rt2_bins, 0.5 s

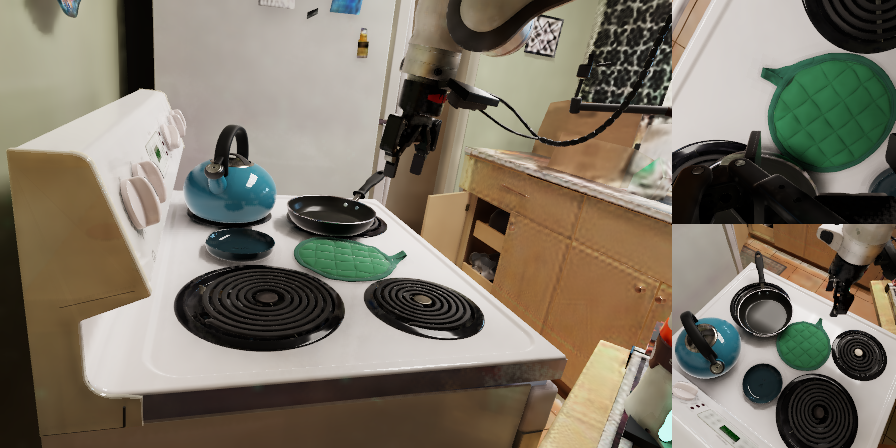R 482 125 176, 8 2 -100, -3 100 2, 87. Camera 74 800 330, 60 -74 -32, -75 -66 12

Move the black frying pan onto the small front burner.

0 154 134 115 109 126 173 1
